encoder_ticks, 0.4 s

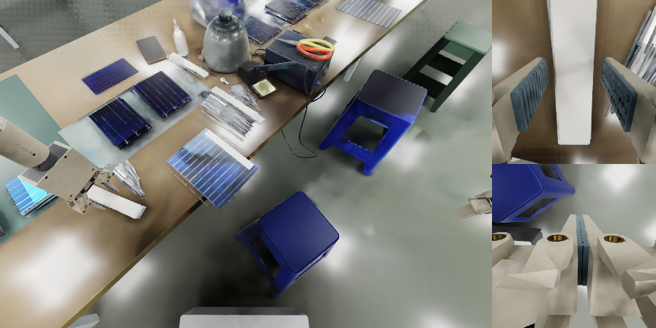R joints 82 68 82 94 -14 35 -13, 504 -465 100, 1 0 -100, 5 -100 0, 0. L joints -65 62 36 -109 -106 62 -138, 554 341 38, 0 0 -100, 93 -37 0, 41. Base. Head 0 62. Camera 382 0 542, 47 0 -88, 0 -100 1
2982,2820,2977,3120,1886,2447,1896,0,1304,2749,2454,810,844,2755,483,41,0,0,2048,2048,2754

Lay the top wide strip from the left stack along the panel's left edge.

2982,2820,2977,3120,1886,2447,1896,0,1308,2749,2456,810,848,2752,483,42,0,0,2048,2048,2754
